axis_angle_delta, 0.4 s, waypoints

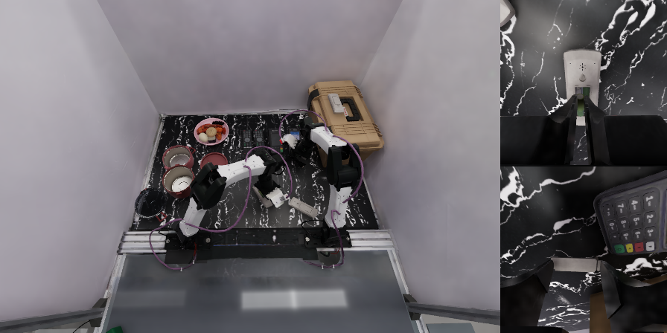R 395 -241 33, 8 19 -98, 92 -40 0, 61. L 199 -40 53, -33 -19 -92, -51 86 0, 9. Camera -179 32 952, 50 0 -86, -1 -100 0

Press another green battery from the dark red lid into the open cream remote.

right position: 0.1 0.0 0.0; rotation: -0.38 0.71 -0.59 0.2; gripper: 5.6
left position: 0.3 -0.3 -1.3; rotation: -0.48 -0.87 0.05 0.5; gripper: 0.0
